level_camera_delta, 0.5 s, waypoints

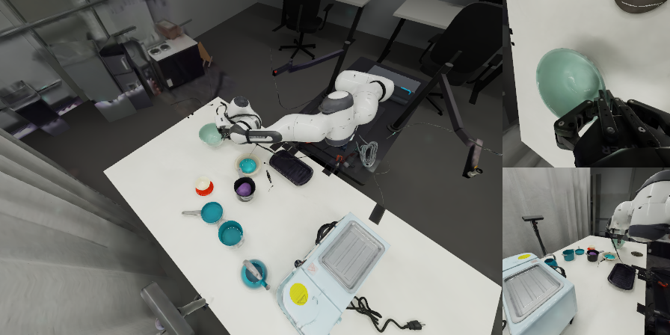R -173 907 775, -36 92 17, 83 39 -40, 9. Camera 990, -1 85 53, 100 1 0

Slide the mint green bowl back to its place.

R510497494500500500492
